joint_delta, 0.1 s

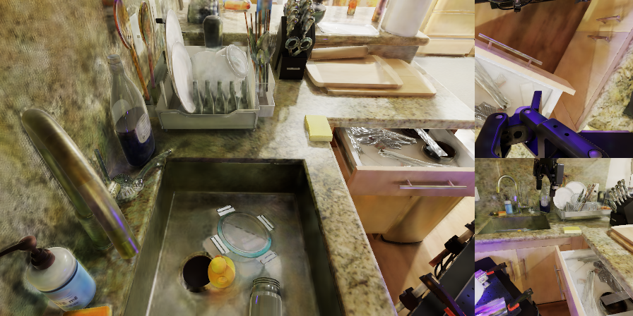R joints -3 -33 -13 -141 3 105 -8, 355 -76 286, -2 18 -98, 15 97 18, 89. Camera 260 618 512, 58 -44 -68, -59 -81 2

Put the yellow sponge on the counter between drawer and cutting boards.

R521658541580529586608500
